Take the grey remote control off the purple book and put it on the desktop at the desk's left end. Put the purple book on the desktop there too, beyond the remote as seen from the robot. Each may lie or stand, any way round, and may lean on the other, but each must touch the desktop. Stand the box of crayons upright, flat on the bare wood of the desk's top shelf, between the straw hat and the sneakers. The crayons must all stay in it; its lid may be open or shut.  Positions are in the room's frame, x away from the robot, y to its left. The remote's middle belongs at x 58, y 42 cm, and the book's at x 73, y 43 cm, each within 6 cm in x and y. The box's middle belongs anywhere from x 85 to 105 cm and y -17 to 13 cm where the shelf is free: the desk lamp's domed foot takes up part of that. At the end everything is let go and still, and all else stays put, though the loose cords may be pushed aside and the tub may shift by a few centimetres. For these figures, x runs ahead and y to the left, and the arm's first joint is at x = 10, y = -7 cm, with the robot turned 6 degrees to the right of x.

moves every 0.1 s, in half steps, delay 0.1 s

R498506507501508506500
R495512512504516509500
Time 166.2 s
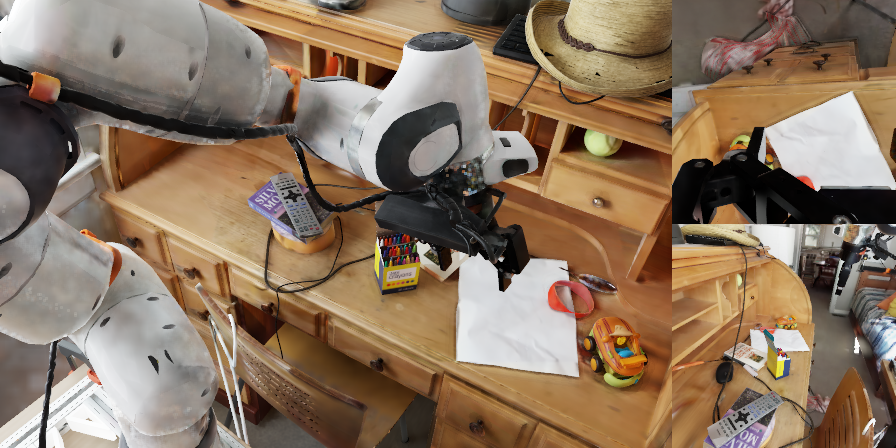C544 R547662391525596490426525563085e433560342

R491522521507526519500
R489528528508534525500
R488530532510540530500
R491532535510544532500
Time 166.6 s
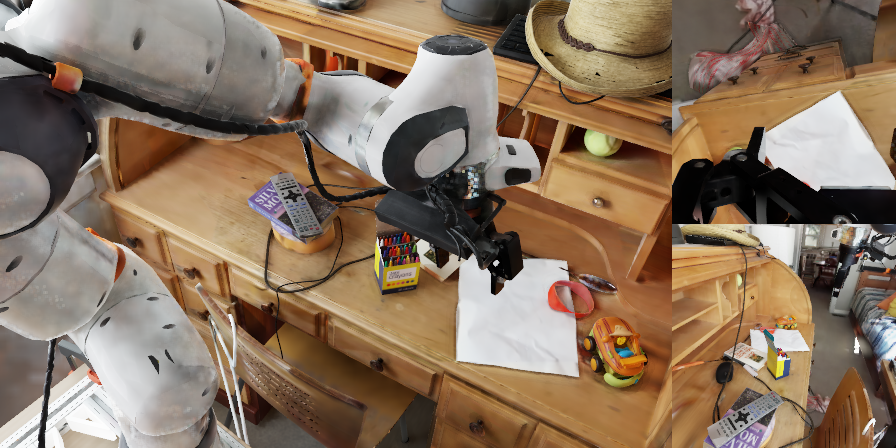C544 R545665394517598492433517572085e436560344

R491534535508546533500
R491534535508546533500
R491534535509546535500
R489532536509548535500
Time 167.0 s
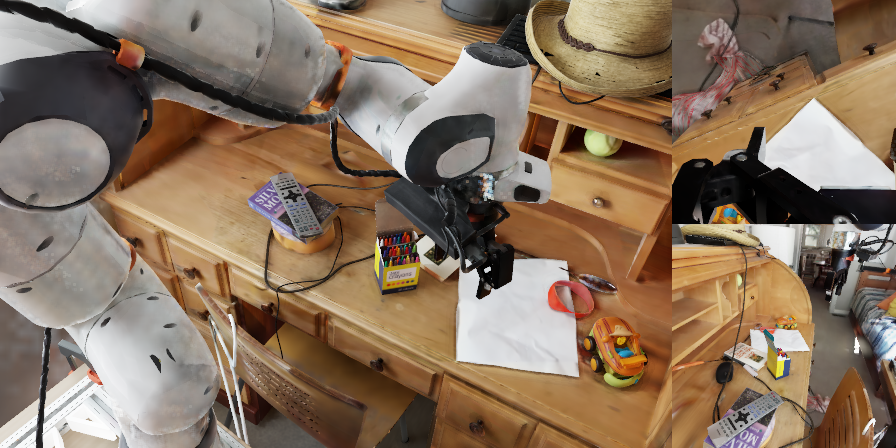C544 R543671399501600497448503586085e445559350

R489532536509548535500
R489530536511546534500
R489530536511546534500
R489530536511546534500
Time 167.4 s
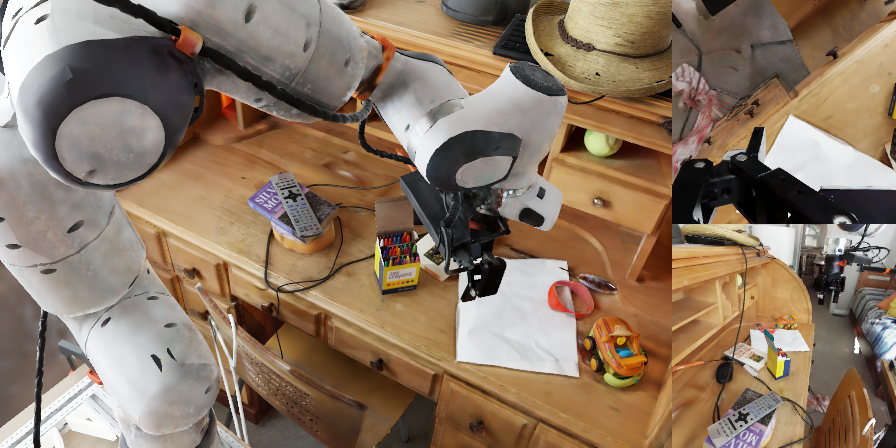C544 R541676404485599505470490595085e453559355

R489530536509546535500
R487530538509546535500
R487530538509546535500
R487530536511546534500
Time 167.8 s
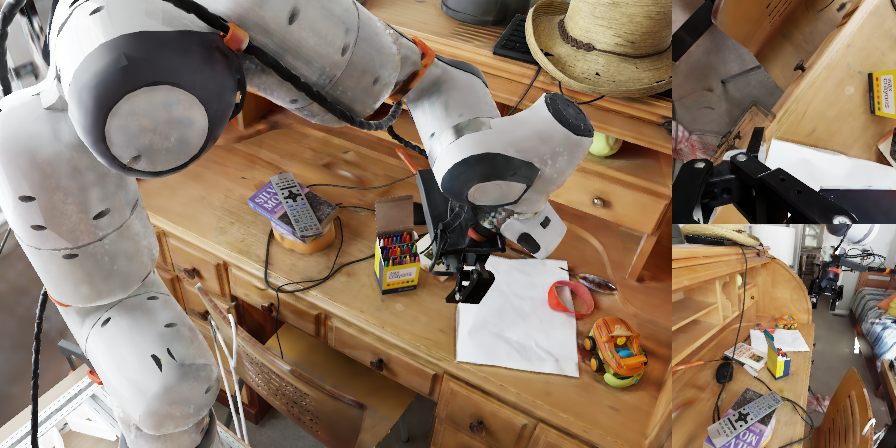C544 R539681410472595516494481598085e460561360

R488530534511546534500
R488530532513546534500
R487530530513546536500
R487532528513546536500
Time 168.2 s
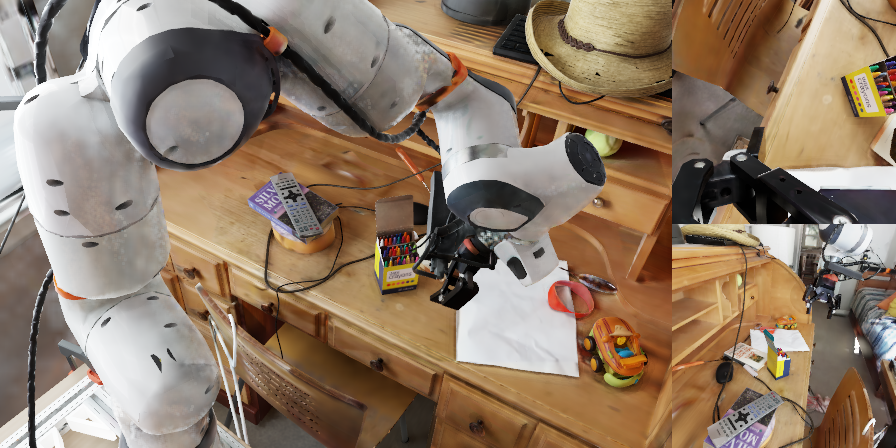C544 R537687416464588530519476595085e466563364

R489532528513546536500
R489532528515546535500
R487530530515546535500
R485530529515546535500
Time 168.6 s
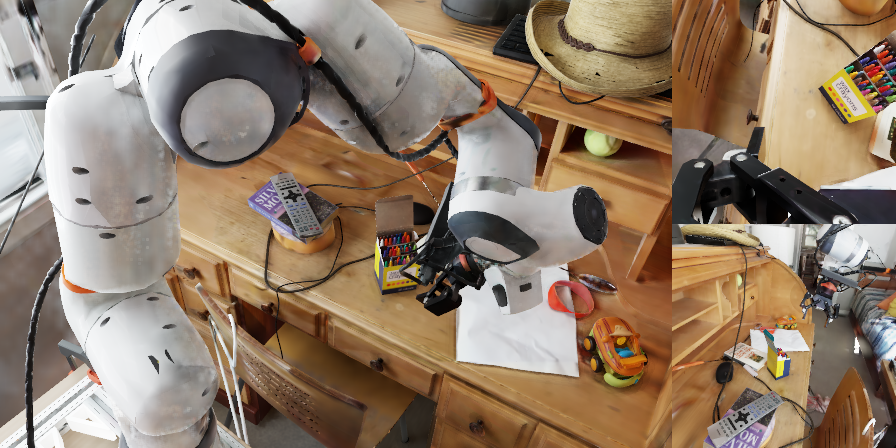C544 R536693420459579545544474586085e472565368

R482530527515546535500
R480530528515546535500
R480530528517546535500
R480530528517546535500
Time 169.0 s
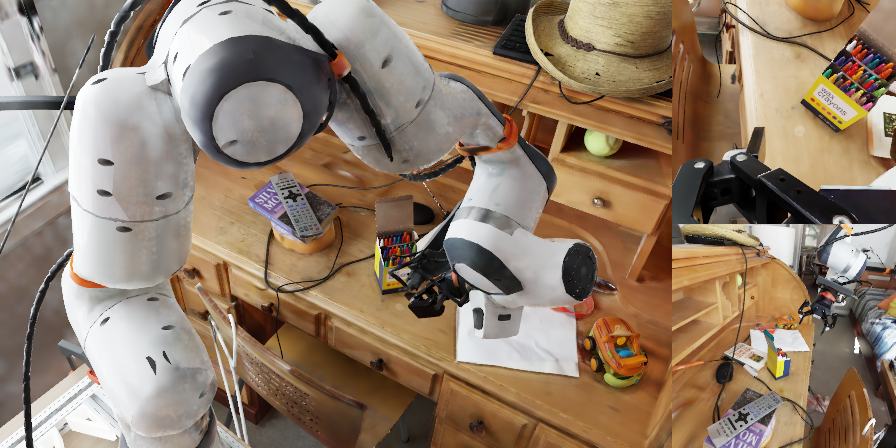C544 R534698425460569560566476572085e477568370

R480530528517546535500
R482530527517544535500
R483528529518544537500
R485526529517542535500
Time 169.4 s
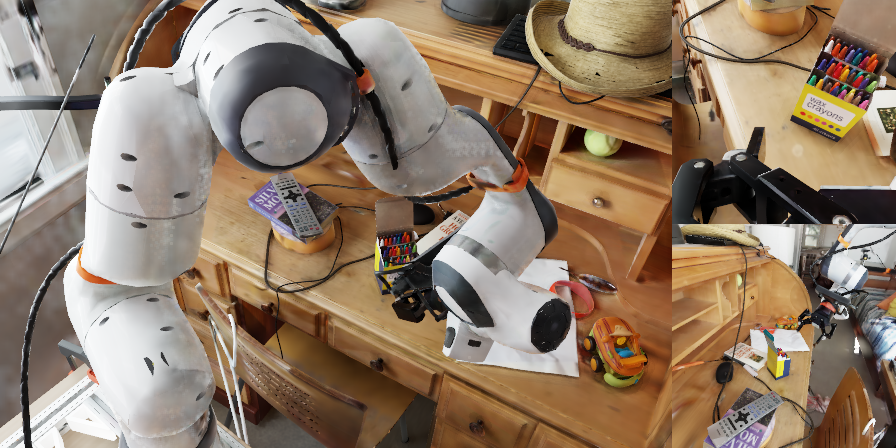C544 R532704430465558574583482553085e482571373

R487518522513534528500
R488512518512530524500
R490506517512526522500
R491502515511524520500
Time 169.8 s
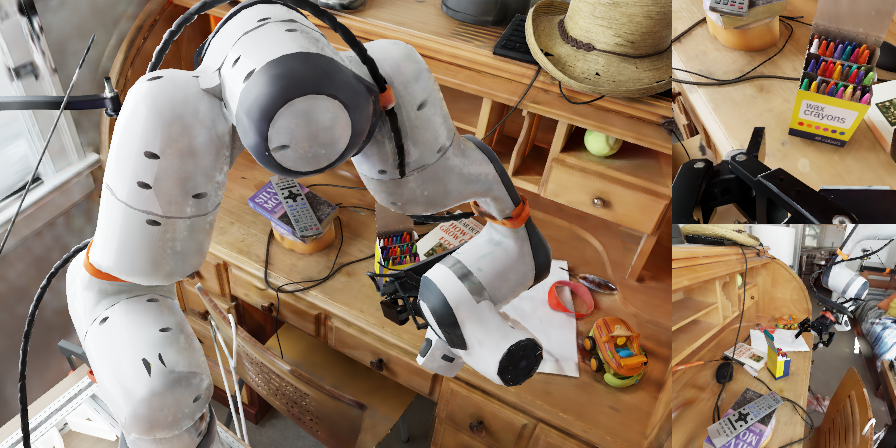C544 R531709433472550582592489538085e486574375

R493502512511522518500
R493504512511522518500
R493504512511522518500
R492504510509522518500
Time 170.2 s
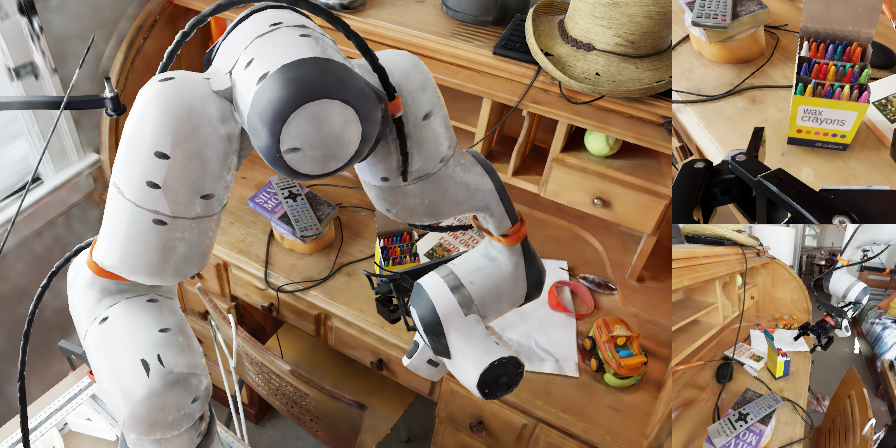C544 R530711435477545586596494529085e488576376

R493500506508516514500
R495494503507510511500
R497490503506508509500
R499488502506506507500
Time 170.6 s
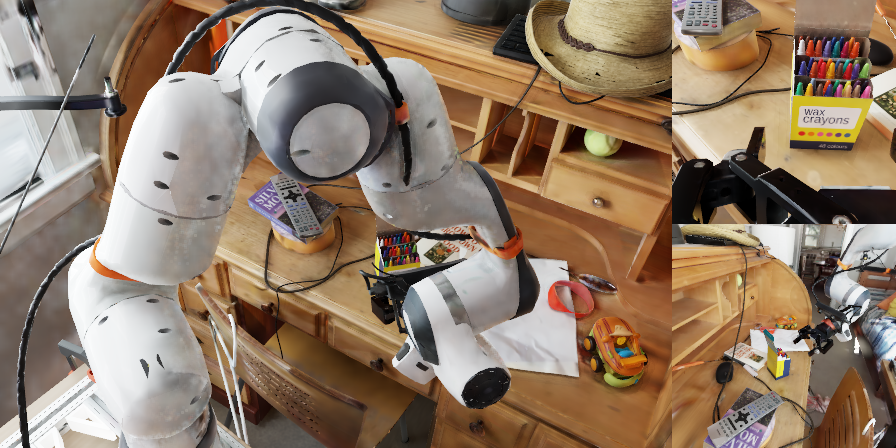C544 R529713436480543588597498523085e490577376

R498488500504506507500
R498488500503506505500
R498490500503504505500
R498490499
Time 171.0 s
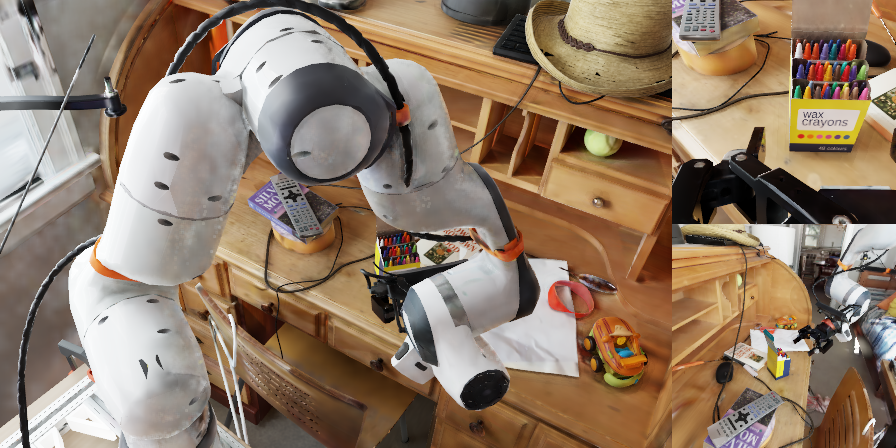C544 R529712436480541589598499522085e490577376

R498492499
R498494500
R498496500
R498496500
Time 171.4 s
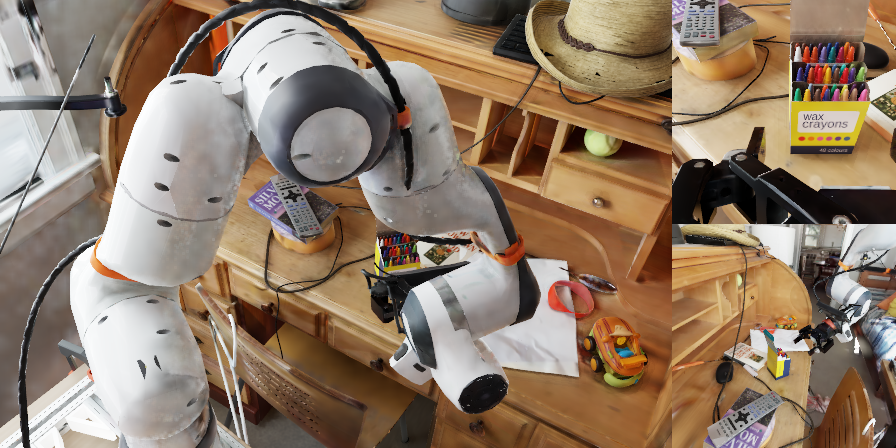C544 R529712436481540590598501521085e490577375

R500496500
hold
hold
hold
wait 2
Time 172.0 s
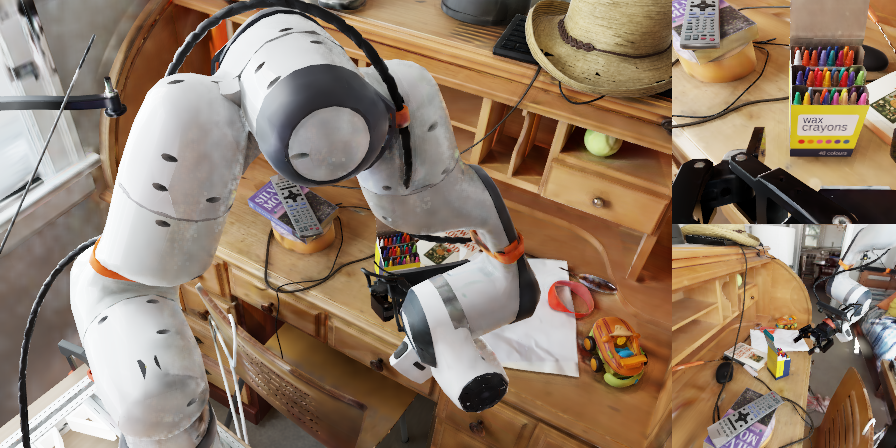C544 R529711436481540590598500521085e490577375

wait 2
R503508512
R508514525500498498500
R512524546500496498500
R515534564
R511548576
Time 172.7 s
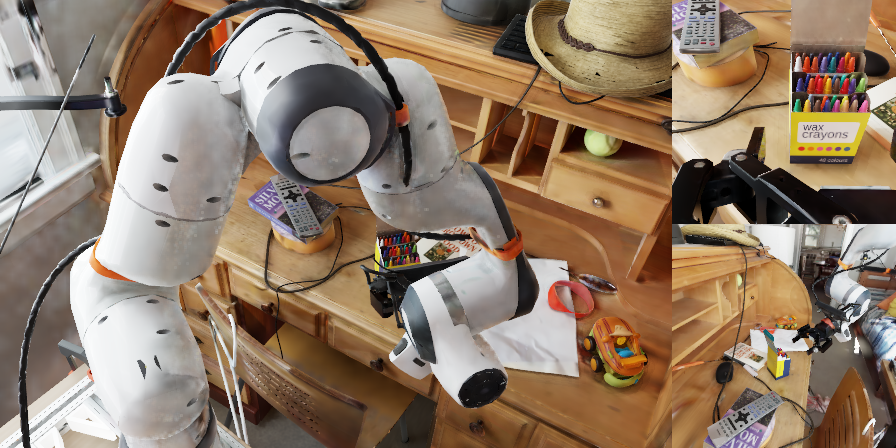C544 R529710439480539590598500521085e490577376

R506560581496496501500
R501562574494496501500
R501560568
R505552552
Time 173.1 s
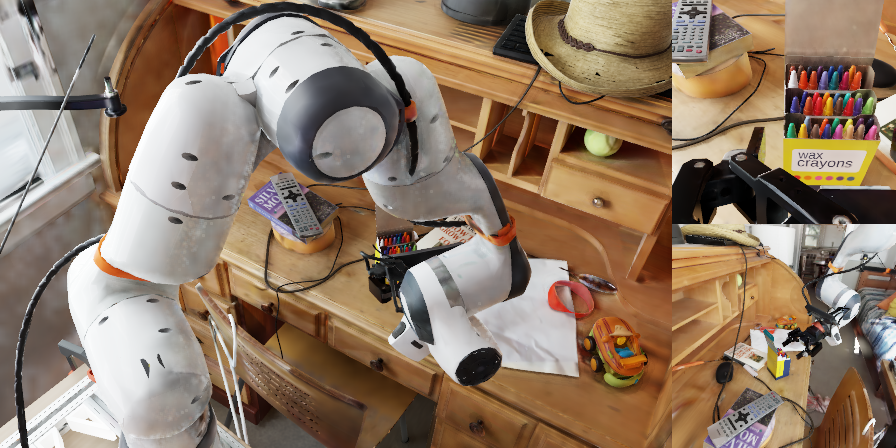C544 R528714450479539590597500523085e492580380

R506544540
R508538525498502499460
R510532516498502499460
R511528510498500499460
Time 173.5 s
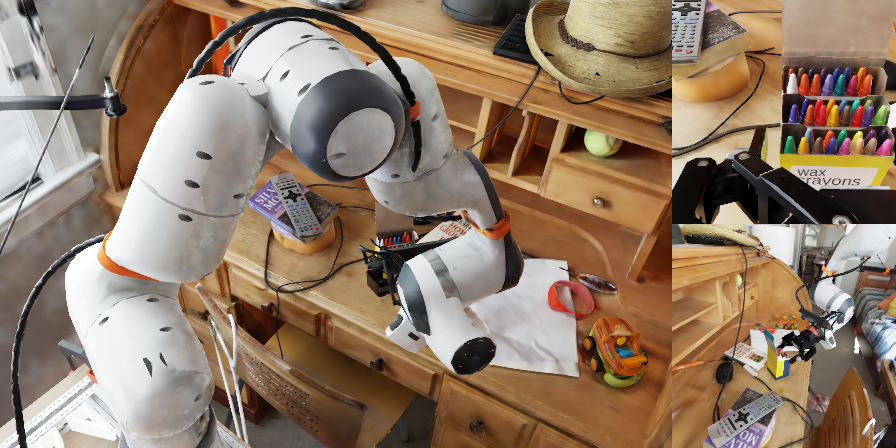C544 R527716455478539590597501523078e493582383

R508528508495500497460
R508528508495500497460
R508528508495500497460
R508528508
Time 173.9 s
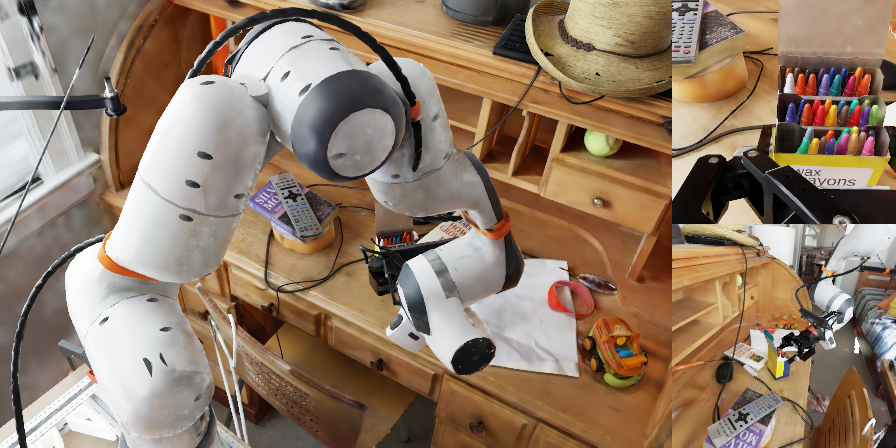C544 R528717455478539590597501523074e493583383

R508528506
R505528505
R505528505
R505514505
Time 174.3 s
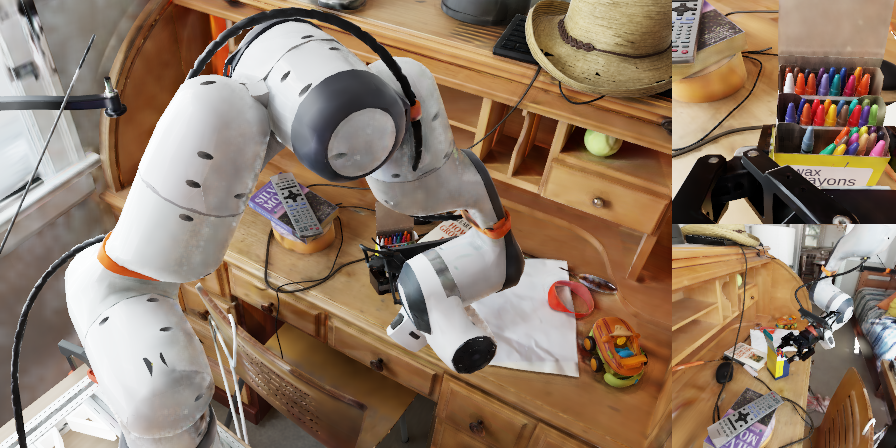C544 R528717455478539590597501523074e493583384

R505502505
R505482505
R505464503
R502450501
R500438500
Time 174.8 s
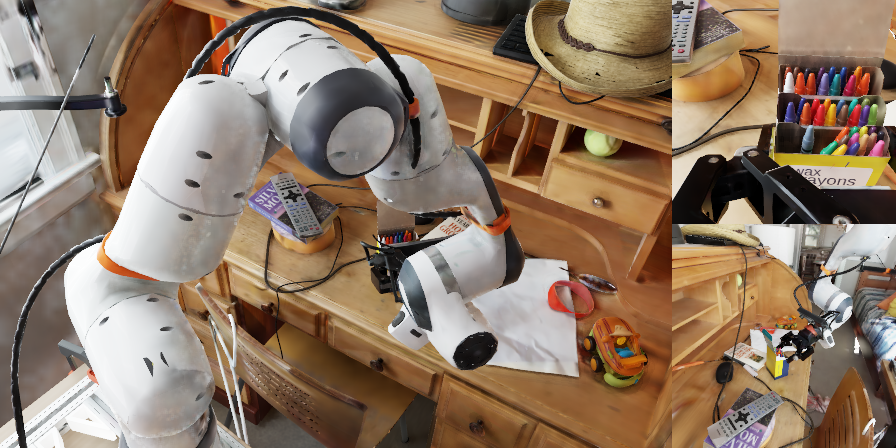C544 R529716456479541589597500523074e492582384

R496440499
R491448496
R483460492
R481468490
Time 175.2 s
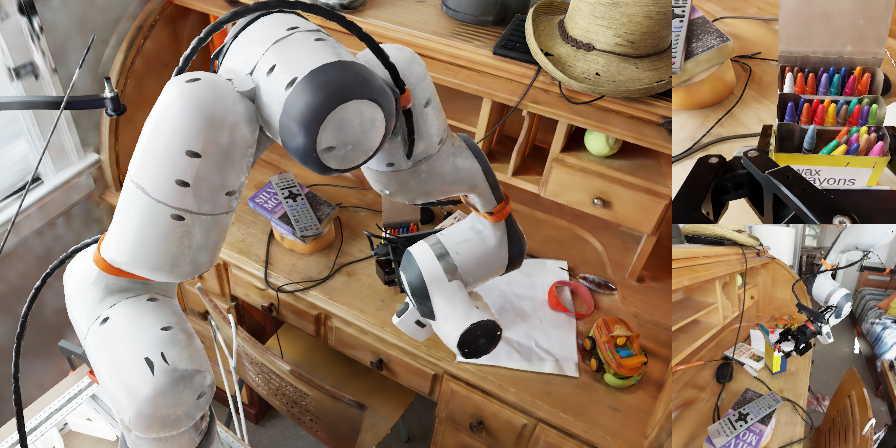C544 R531713457480541589598499522074e490580383

R483472492
R490476494
R497484497
R501492498
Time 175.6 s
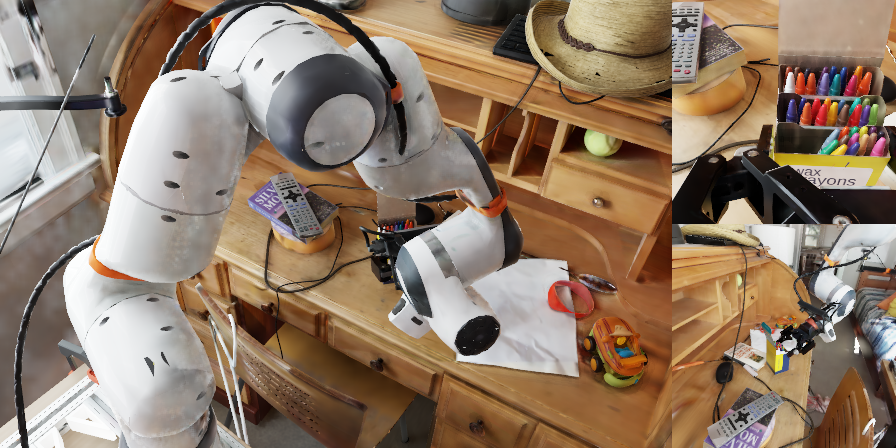C544 R528709456479541589597500523074e488578381

hold
R502504501
R502504501
R500504502
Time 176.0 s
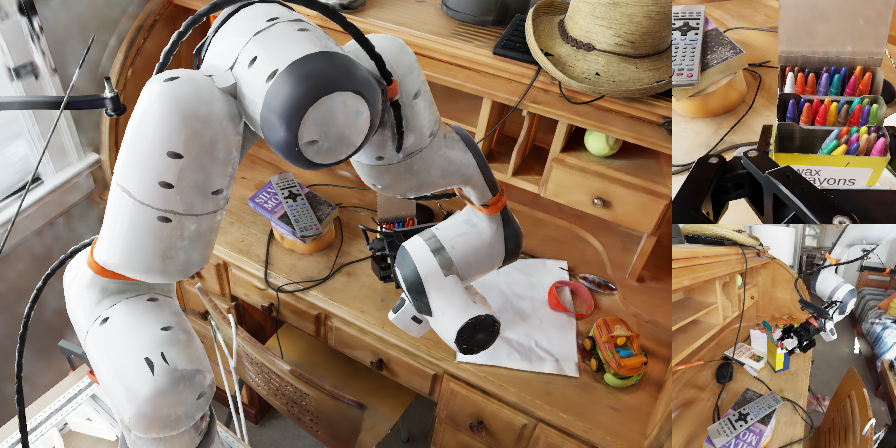C544 R528709455479541589597500523074e487577381

R500504502
R500504502
R501504504
R501504504
R501504504
R503502503
R503502503
R505500503
R505500503
R504500501
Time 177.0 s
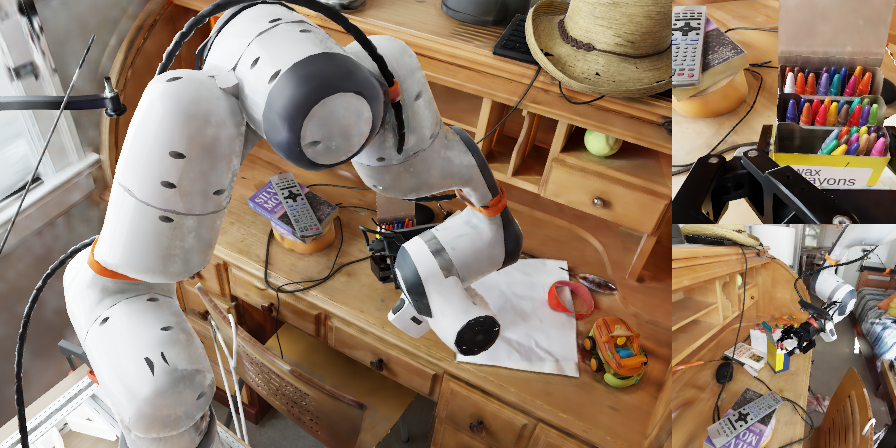C544 R528709455479541589597500523074e487577381

hold
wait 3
R496476509
R491452521
R484414535
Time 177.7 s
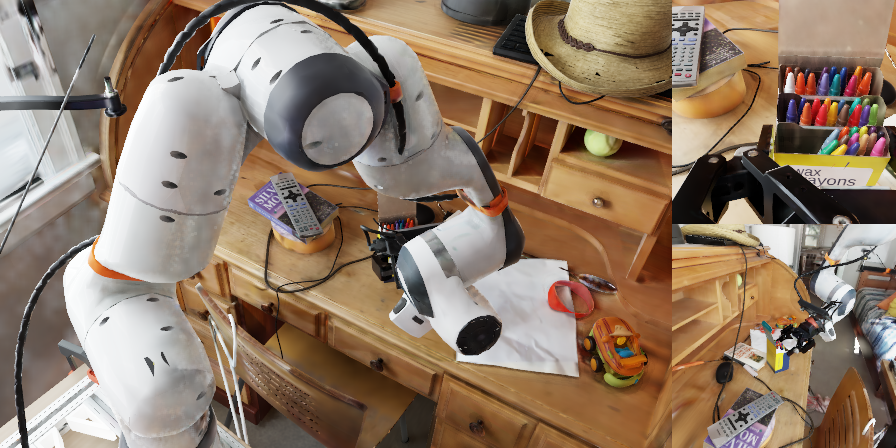C544 R529708456479541589597500523074e487577381

R479380547
R472354553
R465346550496504499490
R460346545494504500490
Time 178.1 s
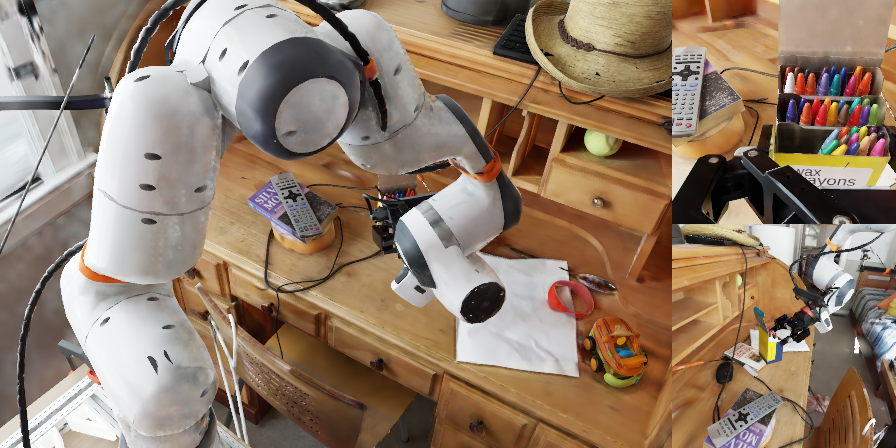C544 R528697463477538590597500524074e481573379

R459350540494506500490
R460354537494506500490
R462356537493506498490
R464360538493506498490
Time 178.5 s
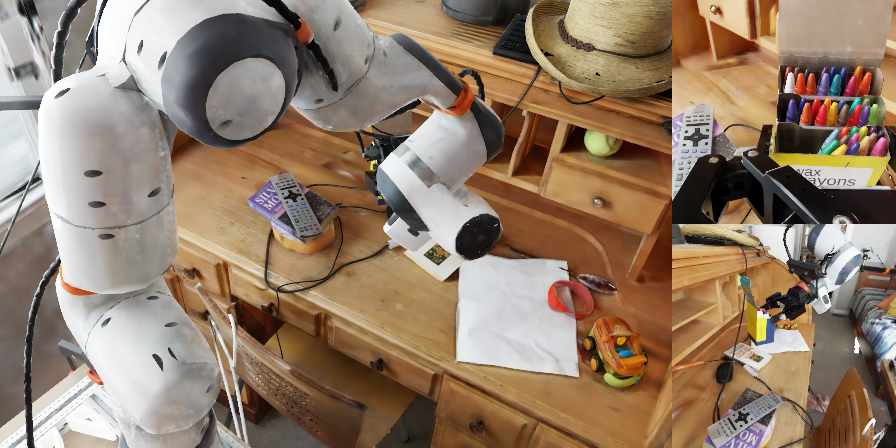C544 R524671474477537590597500524074e466564371

R465360540493506498490
R470362543493508498490
R475360548493510498490
R479360553493510498490
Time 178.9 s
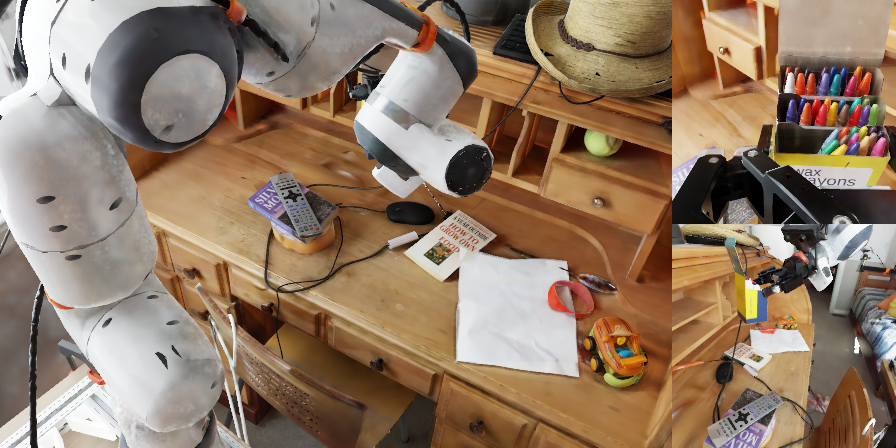C544 R519651481478538590597500524074e454560364

R479360555496510499490
R481360556496510499490
R484362558496512499490
R487364561495512497490
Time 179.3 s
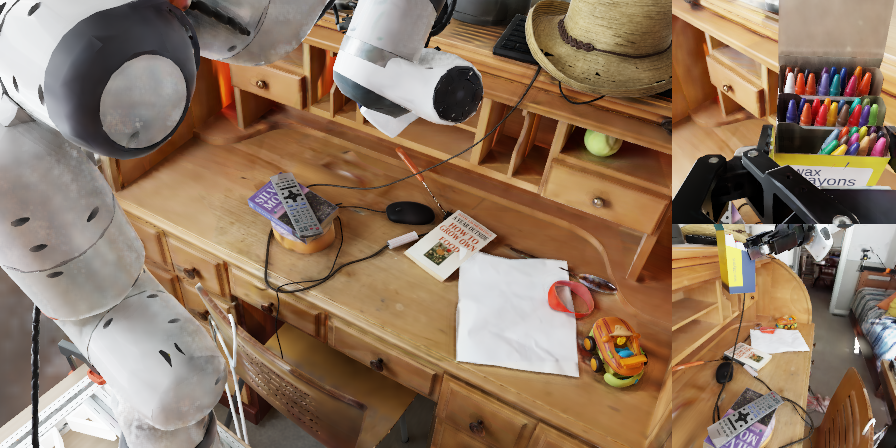C544 R515630490479539590597501522074e447559359

R490366565497512497490
R503384576498510499490
R518404584498510499490
R538440591498510499490
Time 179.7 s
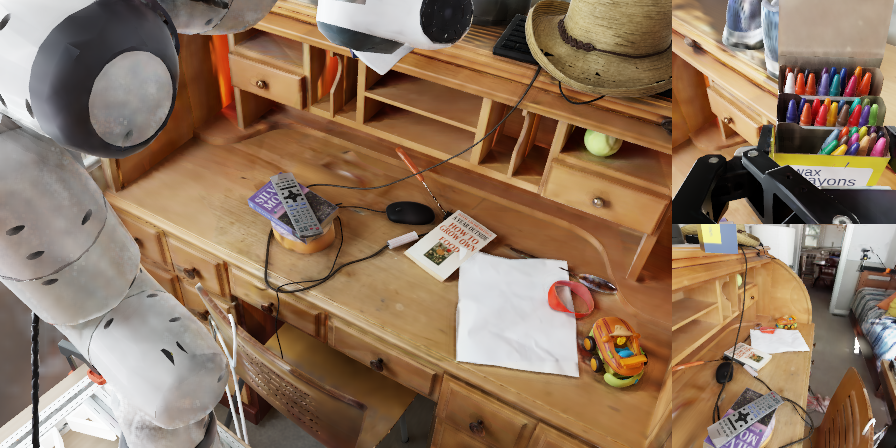C544 R512611499481540590598500521074e445559358

R555470601498510500490
R564492603500508500490
R569506606500508500490
R568508604500508500490
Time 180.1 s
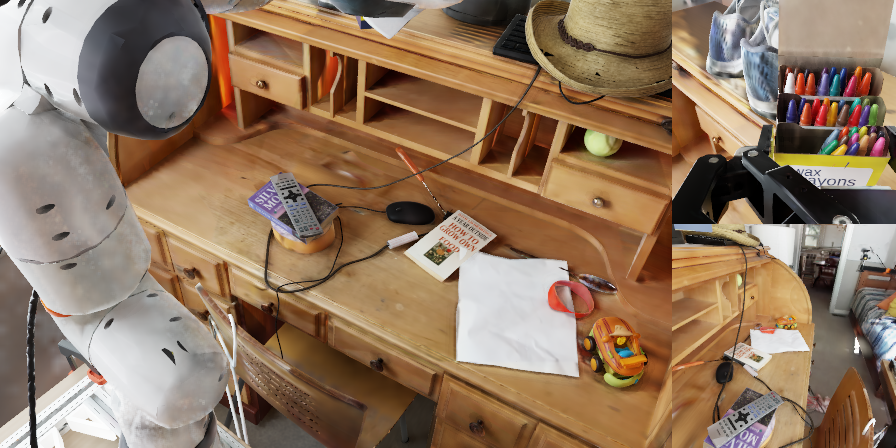C544 R517605510482540590598500520074e450560365

R562506598500508500490
R549498578500508500490
R540500566502508500490
R535502557502508500490
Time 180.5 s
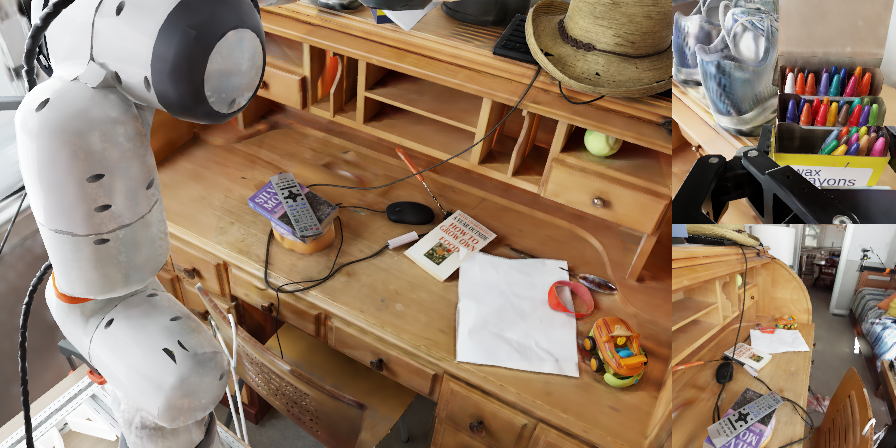C544 R524608521482541589598501519074e458563375

R529504550502508500490
R526504545502506500490
R523502540501506498490
R521504534501506498490
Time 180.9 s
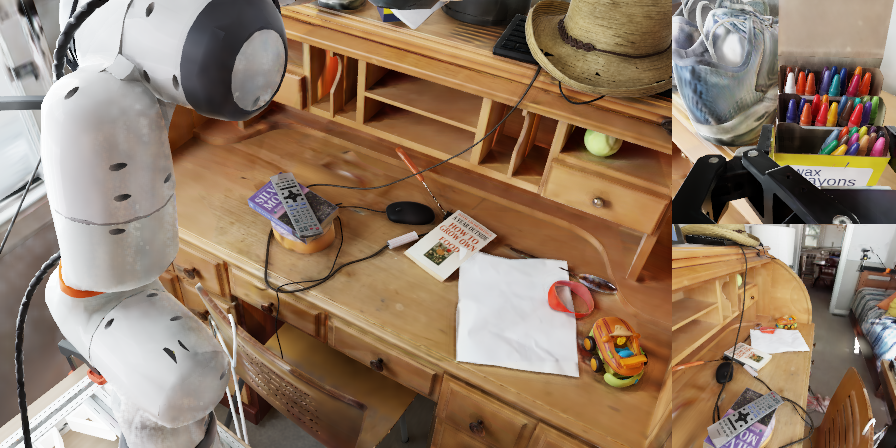C544 R527610525482541590598501519074e462565379

R518506528501508498490
R515508525501508498490
R512510524501506498490
R510504522501506498490
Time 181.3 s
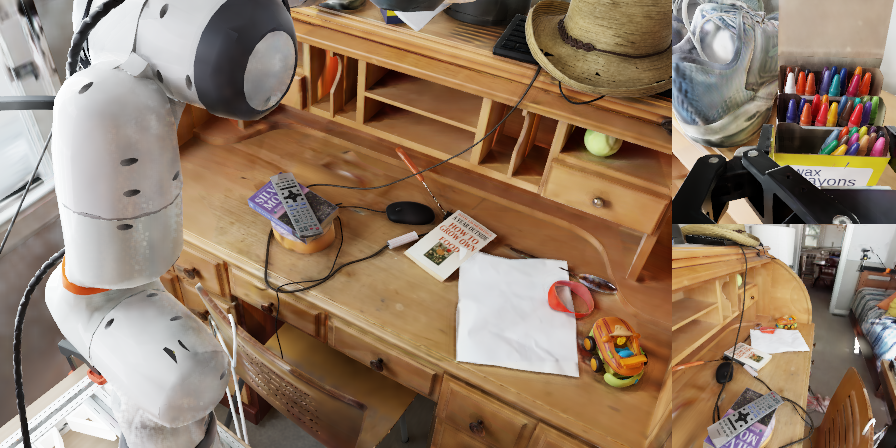C544 R528612528482541590598501519074e464566381

R511500520501506498490
R509500518501506498490
R508500516501506498490
R508500514501506498490
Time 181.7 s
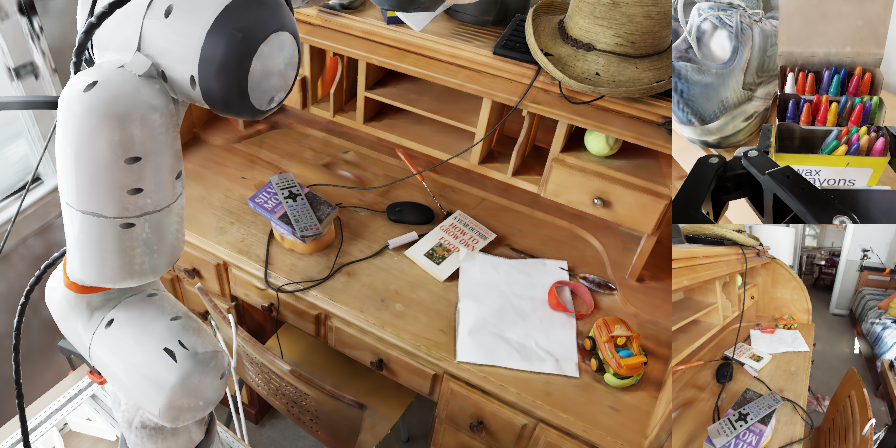C544 R529612528482541590598501519074e465567382

R508500514501506498490
R505500513
R504500509
R503500505
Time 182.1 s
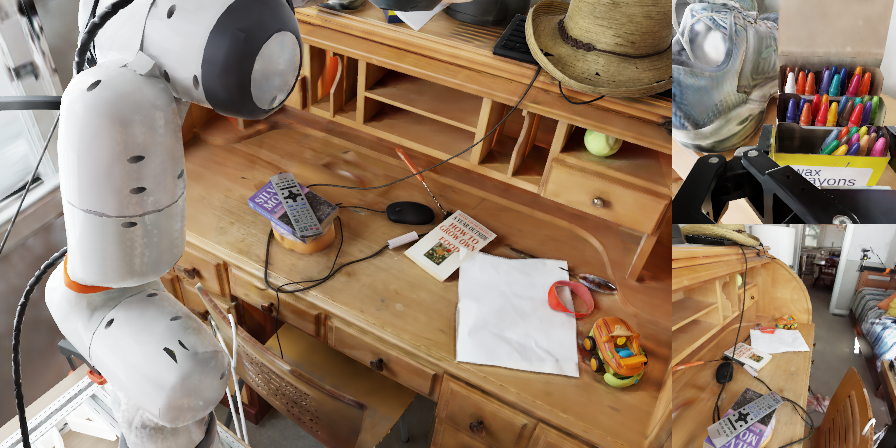C544 R529612530485541590599500517074e465567382

hold
hold
hold
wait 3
R500500498500500500514
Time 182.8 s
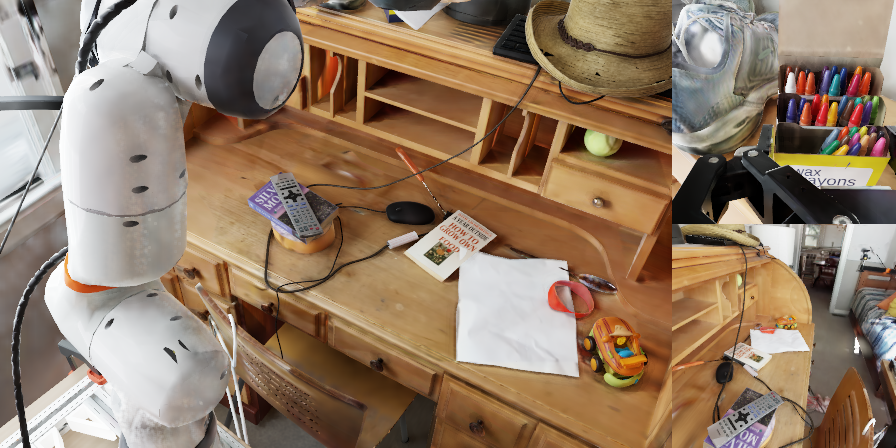C544 R530612530485541590599500516074e465567383

R500500498500500500510
R500500498500500500510
R498500499500500500506
hold
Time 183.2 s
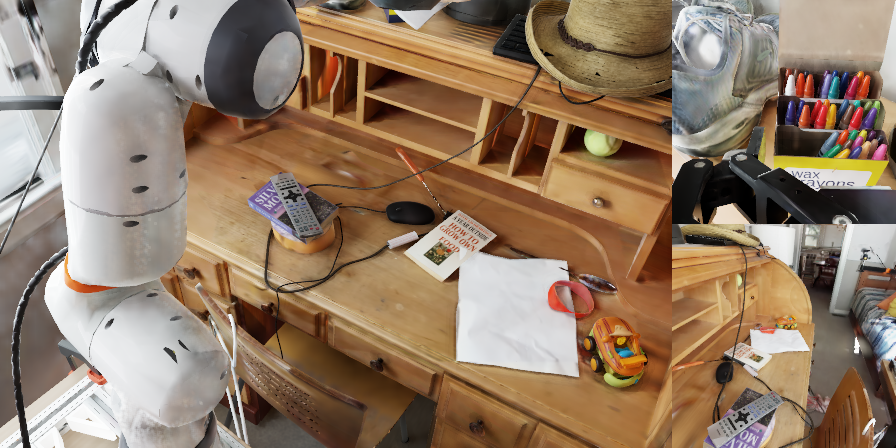C544 R530612530485540590599500516085e465567383

R497502497
R497502497
R497502497
R497502497
R497502497
R497502497
R497502497
R497502497
R497502497
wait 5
R502494477
R507490455
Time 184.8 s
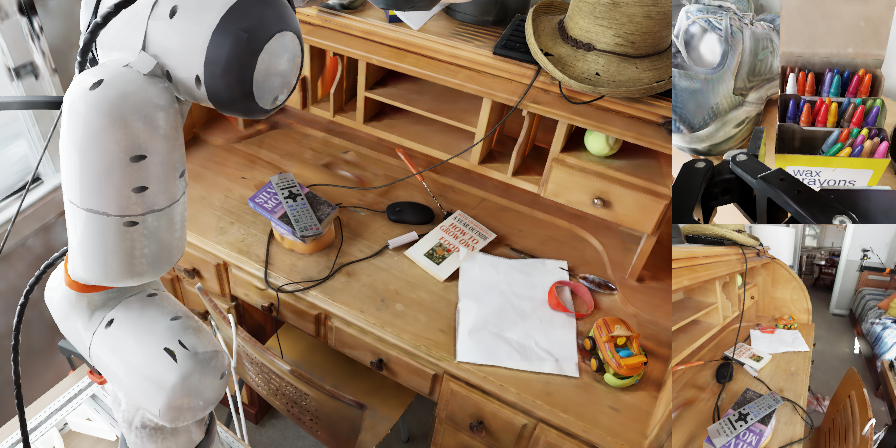C544 R530612530485540590599500516084e465567382

R506490428
R505490406
R498492420
R482512422500494500500
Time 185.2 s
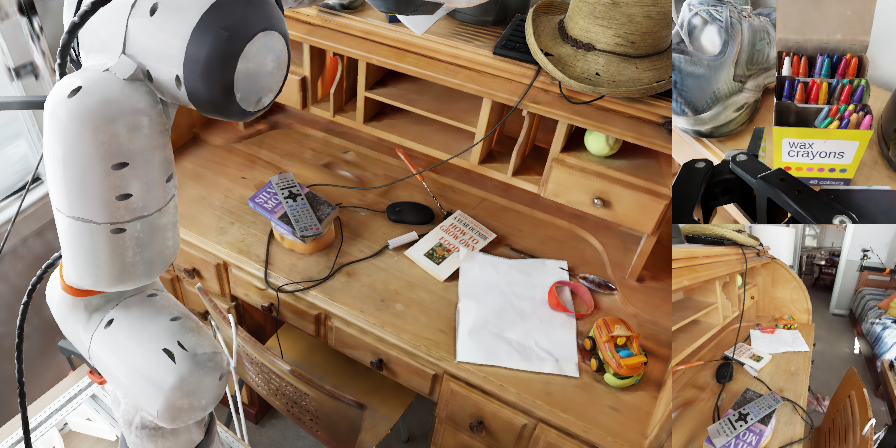C544 R531612524487541590599499514084e463565379

R466532426498492500500
R466538439498490500500
R459548445498490500500
R454554448498490500500
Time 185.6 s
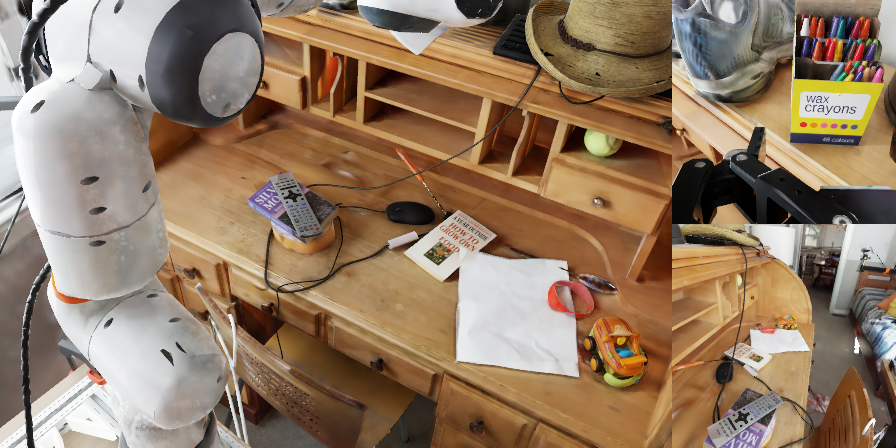C544 R529616513486542590599499516084e458562372

R448562449498490500500
R459546461498492500500
R458546463500492500500
R454546464500492498500
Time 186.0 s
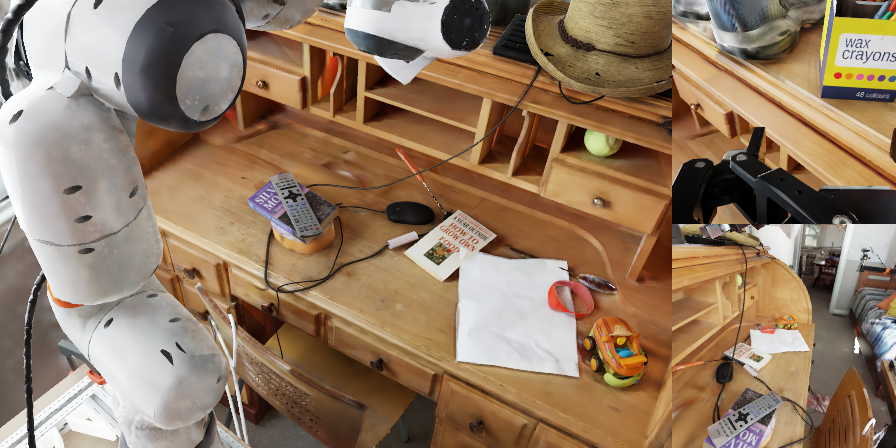C544 R523626507484545588598499518084e455561369

R447556462500490498500
R453542471500492500500
R453544469500492500500
R451546469500492498500
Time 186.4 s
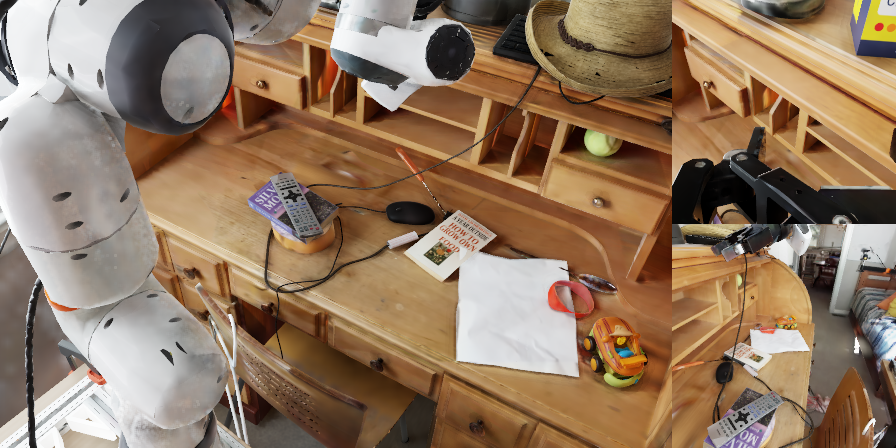C544 R517635501482546587598499521084e453560367

R446554466500490498500
R456540474500492498500
R459544476500492498500
R457548478500492498500
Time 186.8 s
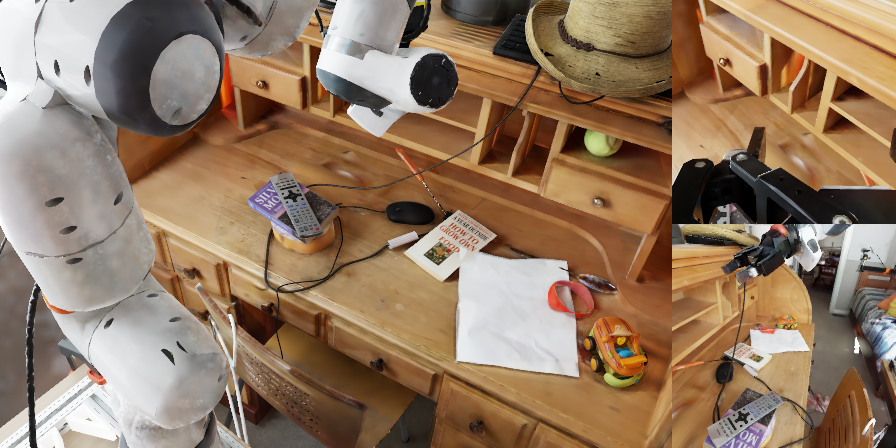C544 R511645496480549585597499524084e451560366

R454556475500492498500
R463542483500494500500
R465546484500494500500
R466552488500492498500
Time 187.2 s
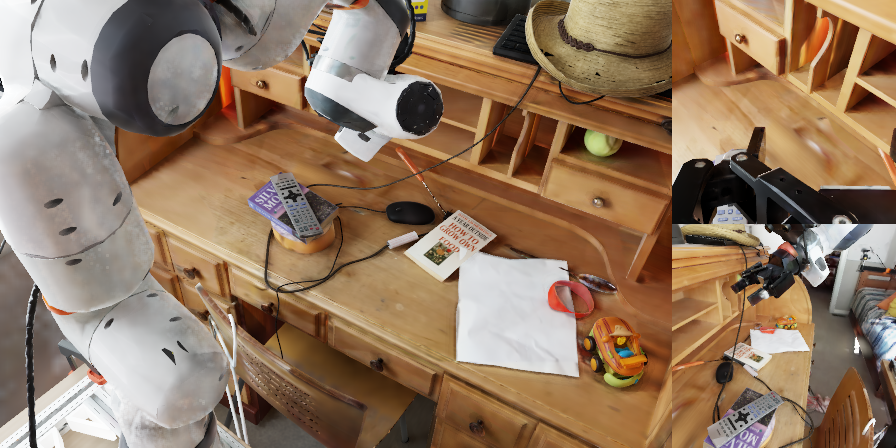C544 R505654492478550583596499527084e450560366

R462562487500492498500
R470550495500492498500
R470558497500492498500
R473564501500492498500
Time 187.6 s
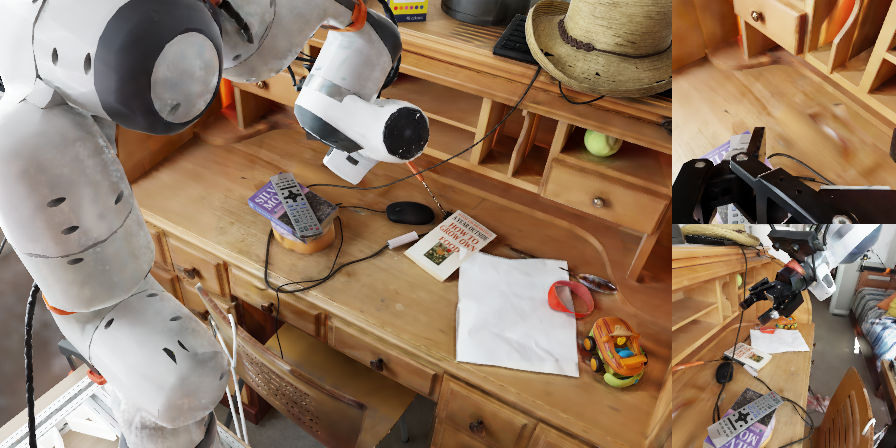C544 R499663488475552582596499530084e451560366

R469576500500492498500
R476562504500494500500
R476564504498494500500
R476566502498494499500
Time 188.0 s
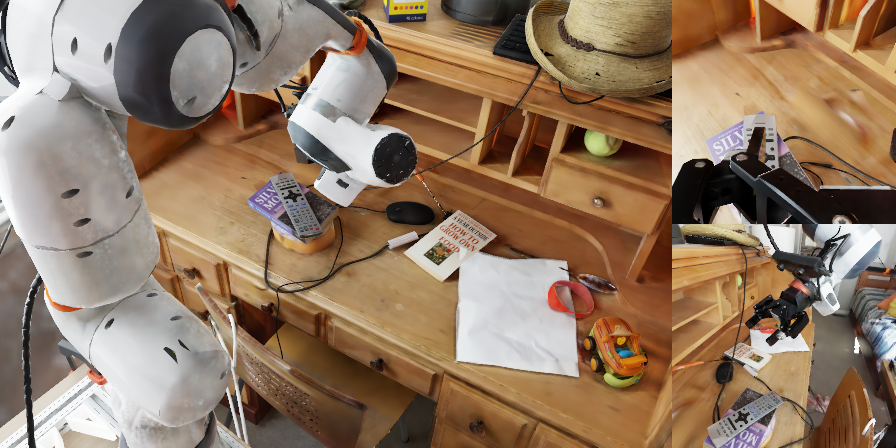C544 R494674485473553580595499532084e453561369

R471574501498492499500
R476560504500494498500
R477564506500494498495
R479562505500494498495
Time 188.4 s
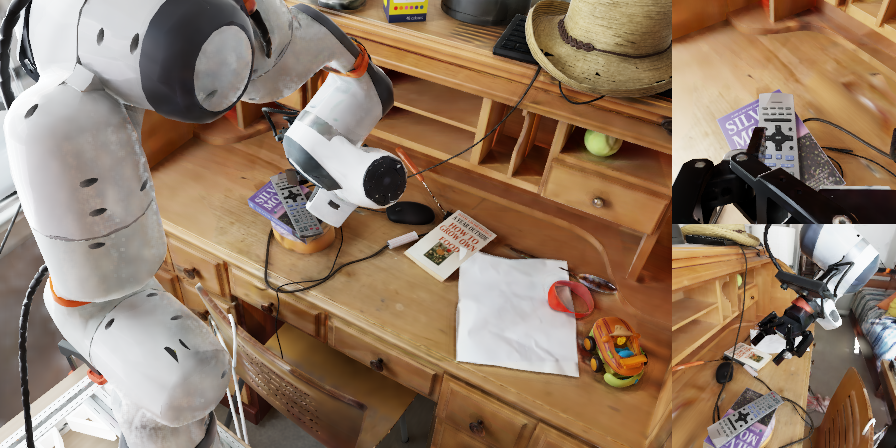C544 R489684483471555578594499535084e456562373

R479562505500494498500
R481556507
R488540511500496498500
R491532515
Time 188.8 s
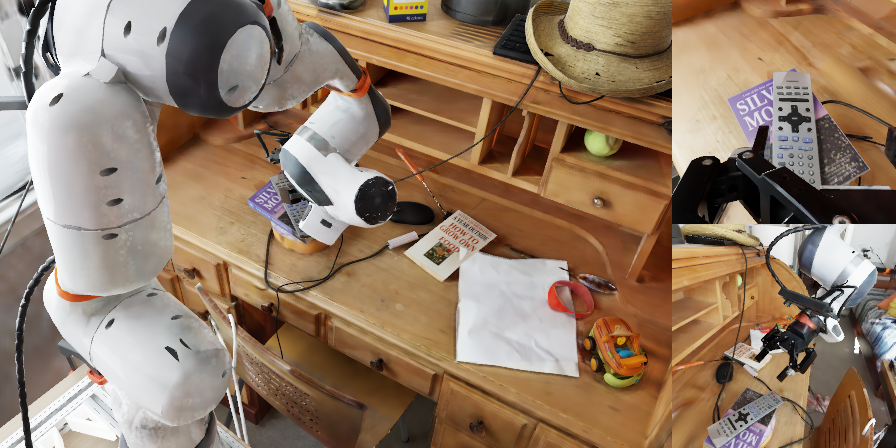C544 R485693481470556577593499537079e459564377

R494524516
R496522516500496498500
R496520516
R498520515
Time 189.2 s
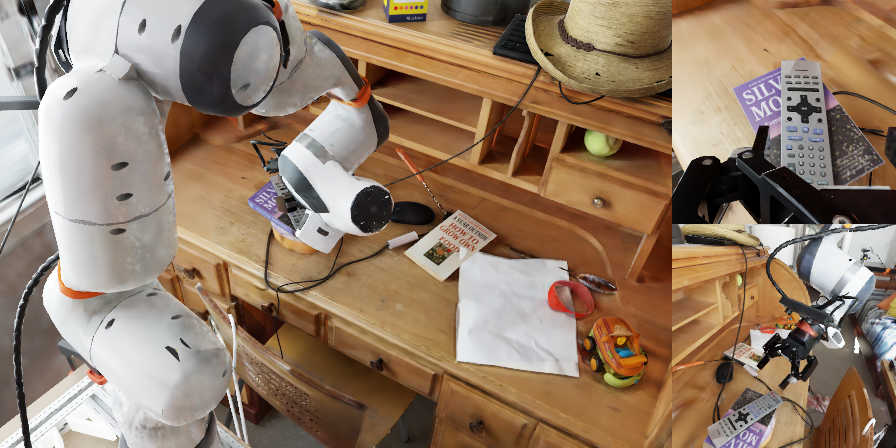C544 R483697480469557576592499538079e461565379

R498520515
R498520515
R498518515
R500512516
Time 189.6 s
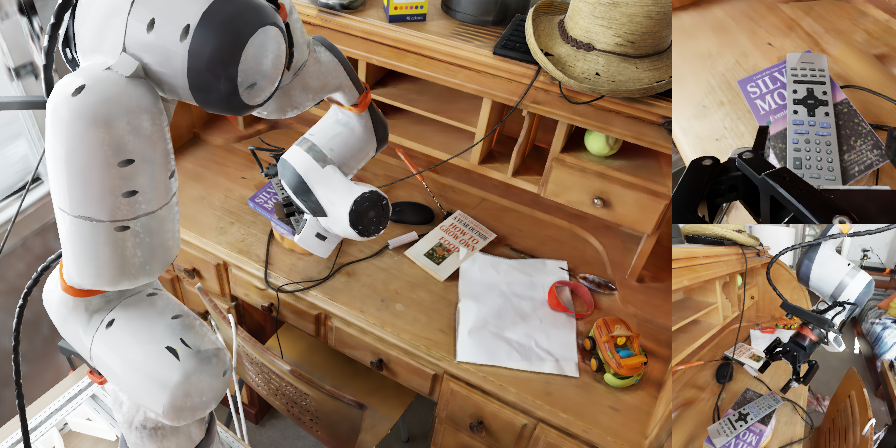C544 R482700479468557576592499539079e462566381

R503508518
R503502518
R505500519
R505500519
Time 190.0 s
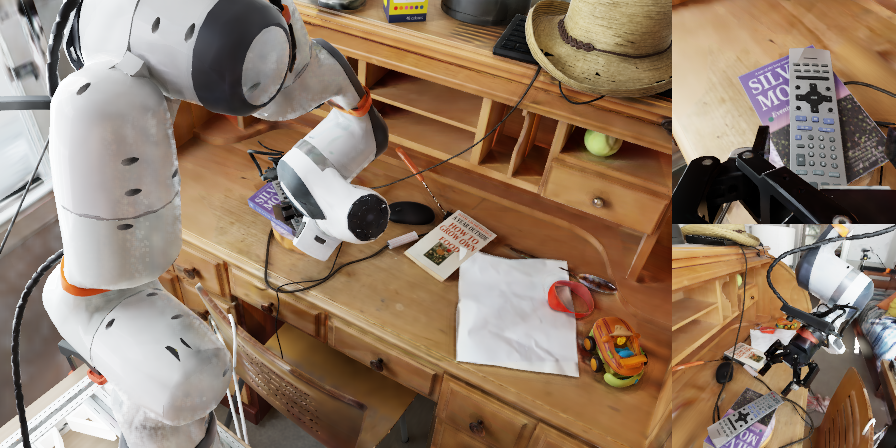C544 R482701479468557576592500539079e462566382

R505500519
R505500519
R506502517
R505504511
R503504505
